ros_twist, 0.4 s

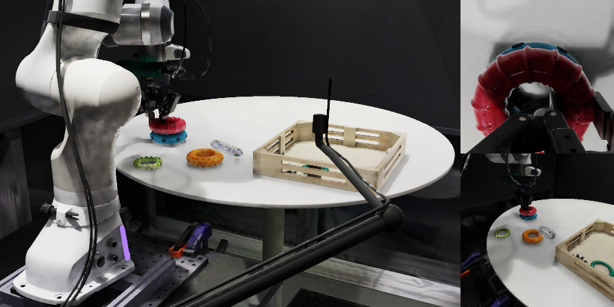R 517 182 44, 0 0 -100, 0 100 0, 29. Camera -813 -697 503, 85 42 -32, 45 -89 0

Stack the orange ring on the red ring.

twist: {linear: {x: 0.000, y: 0.000, z: 0.031}, angular: {x: 0.00, y: 0.00, z: 0.00}}
gripper: {position: 0.041}
